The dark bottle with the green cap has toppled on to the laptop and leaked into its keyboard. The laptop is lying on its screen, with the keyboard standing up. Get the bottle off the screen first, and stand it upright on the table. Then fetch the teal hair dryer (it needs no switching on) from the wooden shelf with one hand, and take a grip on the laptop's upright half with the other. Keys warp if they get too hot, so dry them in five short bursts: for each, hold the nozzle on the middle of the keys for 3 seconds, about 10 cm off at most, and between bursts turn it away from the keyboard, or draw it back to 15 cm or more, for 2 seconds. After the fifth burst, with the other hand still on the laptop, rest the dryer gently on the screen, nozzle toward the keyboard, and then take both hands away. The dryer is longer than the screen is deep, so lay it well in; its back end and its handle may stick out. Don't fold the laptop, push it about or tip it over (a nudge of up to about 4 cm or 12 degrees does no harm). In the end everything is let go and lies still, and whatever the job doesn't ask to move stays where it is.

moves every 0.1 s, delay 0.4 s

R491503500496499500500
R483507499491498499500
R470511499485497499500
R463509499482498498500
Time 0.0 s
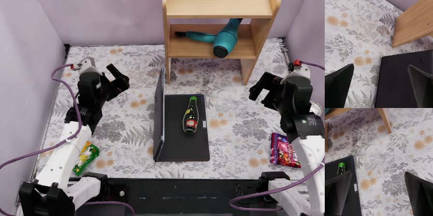C560 R578682368503548587593531480089 L447683384509541591585450514090

R476503499487501498500
R477505497486503497500
R478505495485504497500
R480501498487504497500
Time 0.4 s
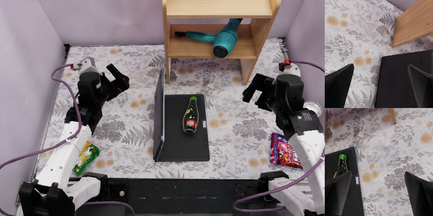C560 R569687368497559580595528483089 L447683384509541591585450514090

R473505498485501497500
R473509495483502497500
R477504497486502497500
R472507496484501497500
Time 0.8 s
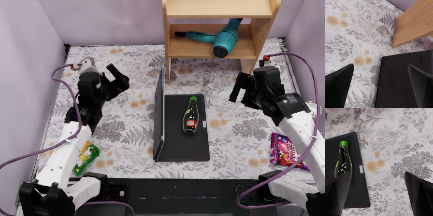C560 R558690368496573569596522482089 L447683384509541591585450514090

R472508494482501497500
R476505495485501497500
R471508494483500497500
R469510490481500497500
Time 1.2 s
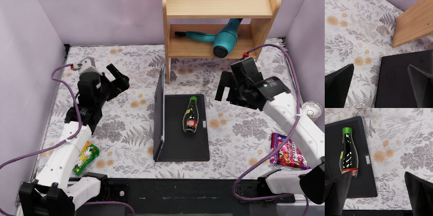C560 R549694367496583555597517481089 L447683384509541591585450514090

R472505492484500498500
R468509490482499499500
R468510487479498498500
R473505490482499499500
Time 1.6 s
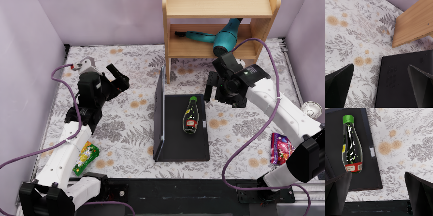C560 R540698368499591541597510480089 L447683384509541591585450514090

R470510489480498498500
R472512485478498497500
R476508487481499498500
R481513486482499498500
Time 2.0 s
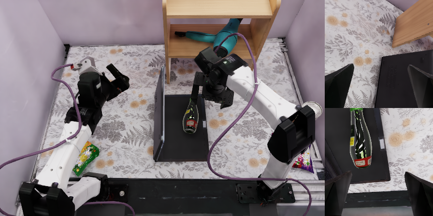C560 R528702369498597525598507482089 L447683384509541591585450514090

R490514483482499498500
R493512486484500499500
R493510490487500499500
R497509490489500499500
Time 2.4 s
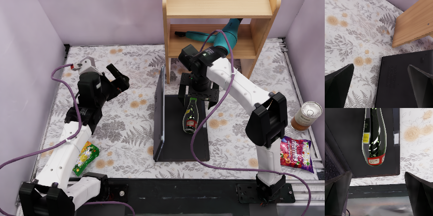C560 R519707368499600509599503484089 L447683384509541591585450514090

R500506492491500500500
R501504493492500500500
R501504493492499500500
R502506494492499499500
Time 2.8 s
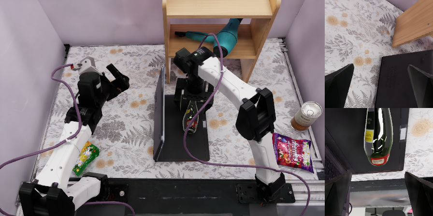C560 R517712367499600497599501484089 L447683384509541591585450514090

R503506495493499499500
R504503496494500499500
R505499496496500499500
R505497497496500499500
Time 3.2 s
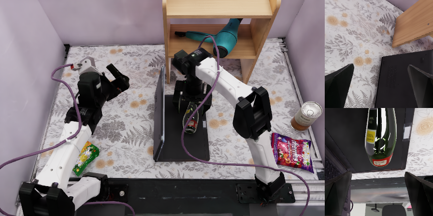C560 R515715366498600492599501484089 L447683384509541591585450514090

R506497497497500499500
R506496497497500499500
R506497497497500499500
R506497498
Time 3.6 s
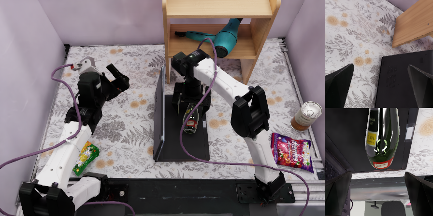C560 R515717365498599489599500484089 L447683384509541591585450514090

R504498498
R502499498
hold
hold
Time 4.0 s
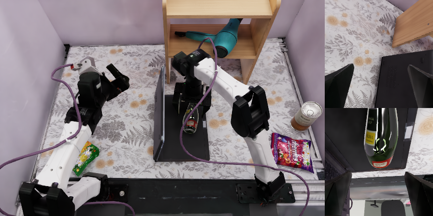C560 R516716365498599488599500484089 L447683384509541591585450514090

hold
hold
hold
R499508502498501500500
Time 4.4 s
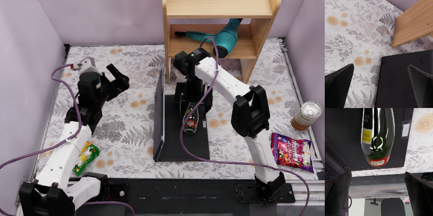C560 R517716365499599487599499484089 L447683384509541591585450514090

R499515503496502501500
R499526504495503501500
R500534505495504502500
R500538506497503502500
R500540505498502501500
R498536506
R498531506
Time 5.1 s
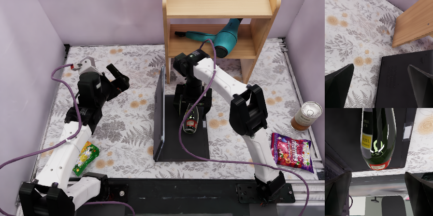C560 R517721365499598482598498483089 L447683384509541591585450514090

R498522505
R499516504
R500511503
R501509501
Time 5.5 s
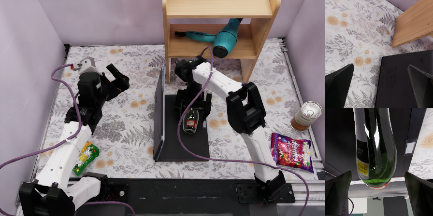C560 R517731365499598479598497481089 L447683384509541591585450514090

R501508500
R502507500
R502506500
R502506499
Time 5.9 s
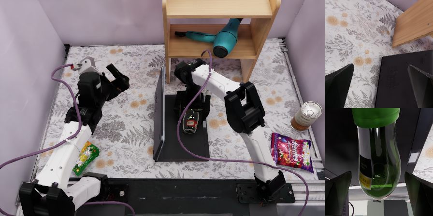C560 R516733366498598480598499481089 L447683384509541591585450514090

R502506499
R501503500500501501494
R500501501500500501494
hold
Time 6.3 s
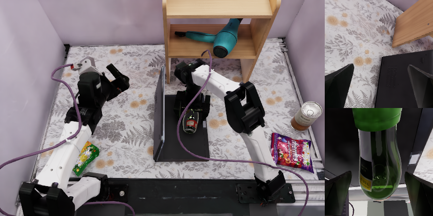C560 R516734366497598480598499481089 L447683384509541591585450514090

hold
hold
hold
hold
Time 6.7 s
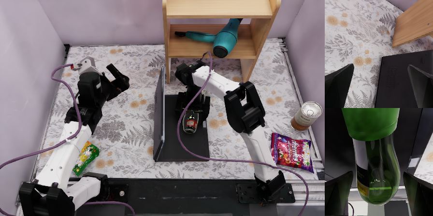C560 R517736366497598480598499481084 L447683384509541591585450514090

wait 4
R500499500501500500460
R500499500500500500460
R500499500500500500460
R500499500500500499460
R500499500501500499460
R500499500501500500460
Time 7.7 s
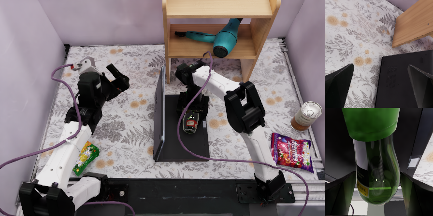C560 R517736366497598480598500481062 L447683384509541591585450514090

R501493500
R501487499
R502479499
R503470498
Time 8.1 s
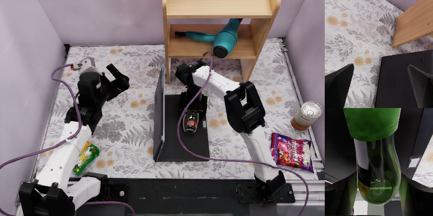C560 R517735366497598480598500481062 L447683384509541591585450514090

R504462498
R505455497
R506455495
R507456494
R507462493
R506466494
R505471495
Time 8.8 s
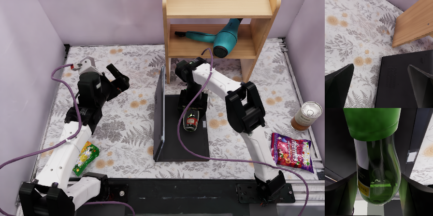C560 R517731367497598480598499481062 L447683384509541591585450514090

R504472496
R503473497
R503473497
R502474498
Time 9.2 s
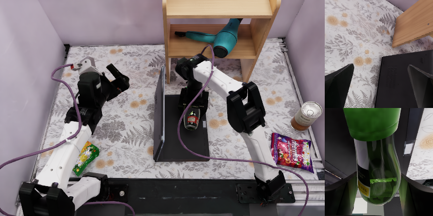C560 R518728366499598479598497481062 L447683384509541591585450514090

R502478498
R500485498
R499495498
R499503499
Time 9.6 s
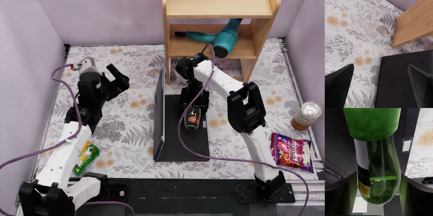C560 R518725366499598479598497481062 L447683384509541591585450514090

R498507500
R497507501
R497507501
R497507501
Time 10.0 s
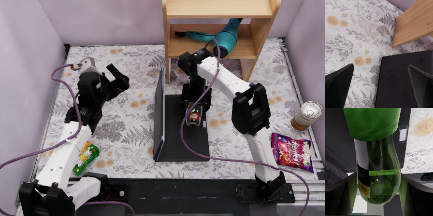C560 R519719366497598481598499481062 L447683384509541591585450514090

R498507501
R498507501
R498507501
R498506501
R499506500
R499505500
R500502499
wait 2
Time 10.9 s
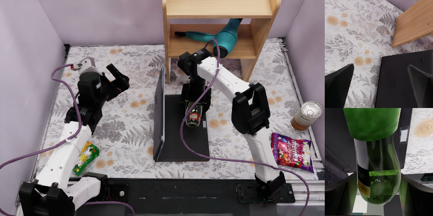C560 R519720366497598481598500481062 L447683384509541591585450514090

hold
R508499499504500498490
R515498500508501498490
R527496501515501497490
R535485507524500497490
R541476515532500497490
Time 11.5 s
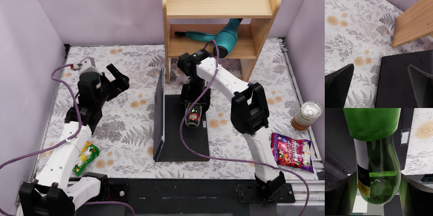C560 R518721366497598481598500481062 L447683384509541591585450514090

R543474521537500497490
R544480524538500496490
R544486525538500495490
R544488528538500494490
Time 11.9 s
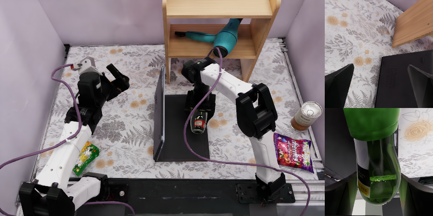C560 R525725362500599485598497481062 L447683384509541591585450514090

R543487531539500494490
R543484536541501494490
R543482539542501494490
R543480545543502494490
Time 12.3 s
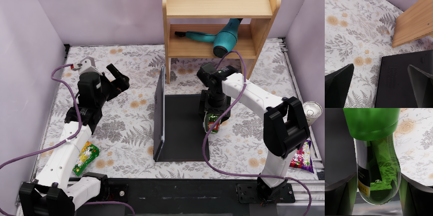C560 R539721360502599510598499482062 L447683384509541591585450514090

R543479550544502494490
R542477559545502494490
R542475565546503493490
R530471561539503494490
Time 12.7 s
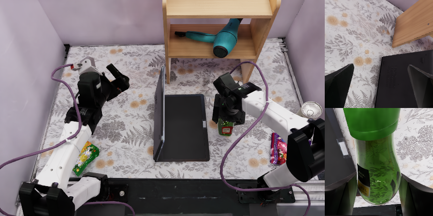C560 R553722359505593536599501484062 L447683384509541591585450514090

R529467563541503494490
R531462565543503495490
R526461559540504496490
R519459551534504497490
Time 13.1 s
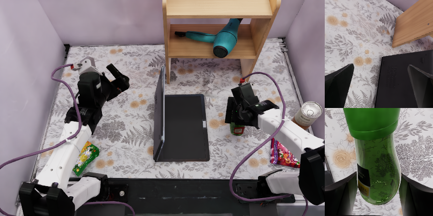C560 R566726364508583555599500485062 L447683384509541591585450514090

R518454555538503497490
R526453560543502497490
R525456554540503498490
R520453548535504498490
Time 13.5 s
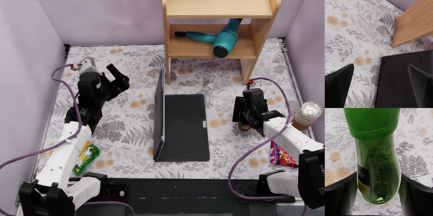C560 R574728369511574566599498485062 L447683384509541591585450514090

R523453550537503497490
R529454554541502496490
R529455551539503497490
R534455550540504495490
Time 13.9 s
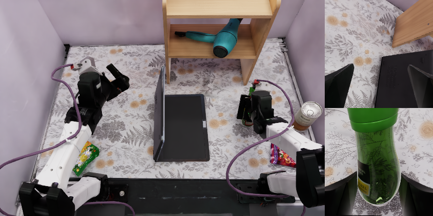C560 R579728375512563577599500485062 L447683384509541591585450514090

R533456546540504494490
R529456541537503494490
R527460534535504494490
R524463528532504494490
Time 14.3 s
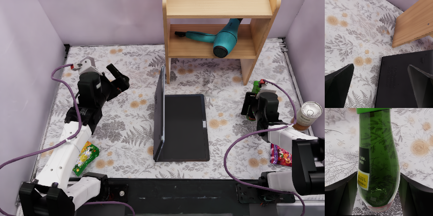C560 R585728383510550586599503486062 L447683384509541591585450514090

R522465525530505494490
R519466521526505494490
R516465516524505494490
R515465514522506495490
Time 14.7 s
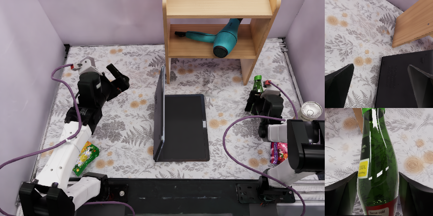C560 R589731390509537593599505488061 L447683384509541591585450514090

R514467513521506495490
R514469512520506496490
R514471511518506496490
R514474509517506496490
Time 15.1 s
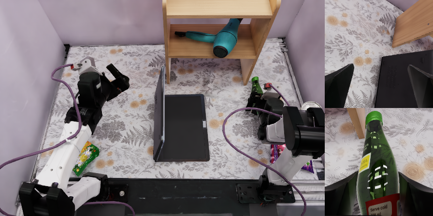C560 R591733392509531595599504489061 L447683384509541591585450514090

R514474508516506497490
R513474507515506497490
R513474506514506497490
R513474505513506497490
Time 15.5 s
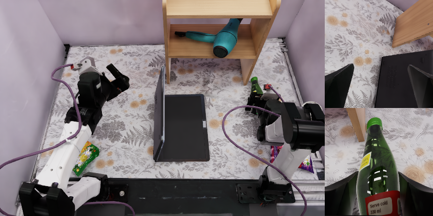C560 R591733393509527596599504489061 L447683384509541591585450514090

R513474505513506497490
R513474506513506497490
R512474506513506498490
R512474506513506498490
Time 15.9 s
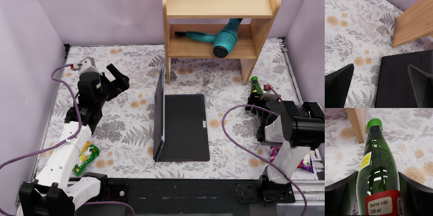C560 R591733394509525596599504489061 L447683384509541591585450514090

R511474506512505498490
R508474507512504498490
R504475507511502498490
R499475508511500499490
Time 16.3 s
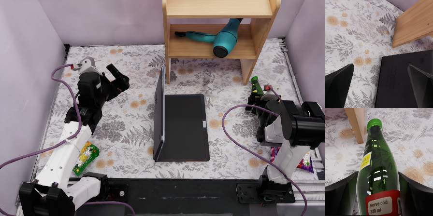C560 R592733393511524596599503488061 L447683384509541591585450514090

R496475509511498499490
R495476509511497500490
R494477509510497500490
R494480508509497500490
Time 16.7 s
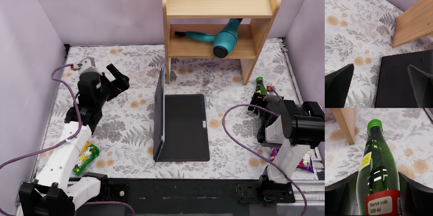C560 R596733393517523596598501482061 L447683384509541591585450514090

R495484506507497500490
R495487506506498500490
R496488505505498500490
R497488505505498500490
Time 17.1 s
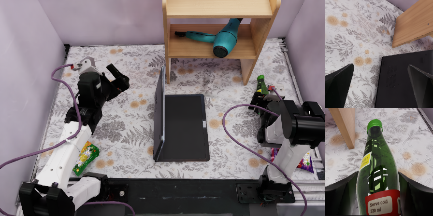C560 R596730393518520596598502482061 L447683384509541591585450514090

R498488505505499500490
R499489504505499500490
R500488504505500500490
R500488504505500500490
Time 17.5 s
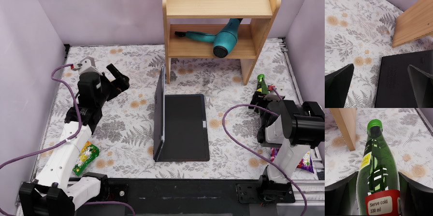C560 R595730394517519597598502483061 L447683384509541591585450514090

R500489504505500500490
R501489504505500500490
R501488504505500500490
R501489504505500500490
R500489504505500500490
R500489504505500499490
R503490500502501499490
R506492495500502499490
R509495488495504499490
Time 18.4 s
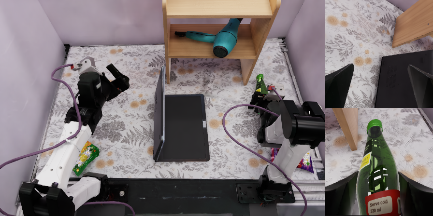C560 R595730394516518597599502484061 L447683384509541591585450514090

R511499481490505499490
R515509473485506500490
R517520469481507500490
R516531469480507500490
R513540469478506500490
R510541470479505500490
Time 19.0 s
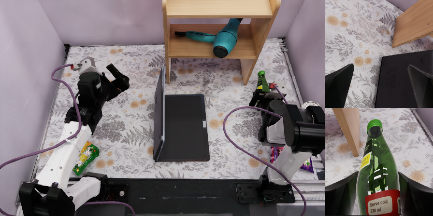C560 R595722394516516597599502483061 L447683384509541591585450514090

R510536471481505500490
R510531475485505499490
R509528478488505499490
R508526481490504498490
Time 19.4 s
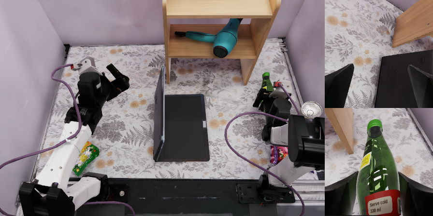C560 R598724390519525595598502480061 L447683384509541591585450514090

R508528481490504498490
R508529483490504498490
R508527484491504498490
R508524485492504498490
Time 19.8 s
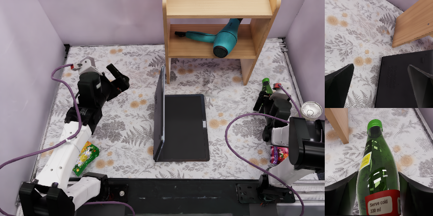C560 R599727387520530593598501478061 L447683384509541591585450514090

R508519485493503498490
R508517486494503498490
R507517486494503498490
R506517486494503498490
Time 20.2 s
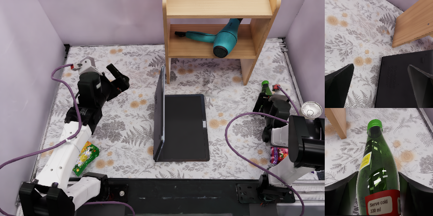C560 R599730386521533592598501478061 L447683384509541591585450514090

R505517488493503499490
R505513491495502499490
R504507495497502499490
R502505497
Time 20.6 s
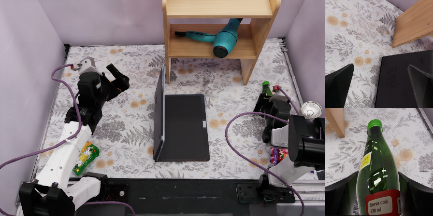C560 R600731386521533592597500477061 L447683384509541591585450514090

R500503498
R498502499
R498502499
R498502499
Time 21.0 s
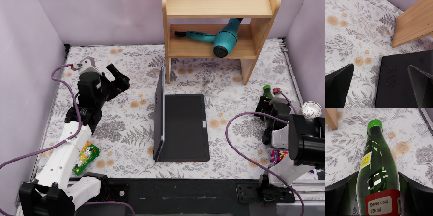C560 R601734383524536590597498475061 L447683384509541591585450514090

R498502499
R498502500
R498502499
R498502499
R499502499
R500502499
R500502499
R499502499499499501514
R499502499499499501509
R499502499499499501509
R498507498497499501500
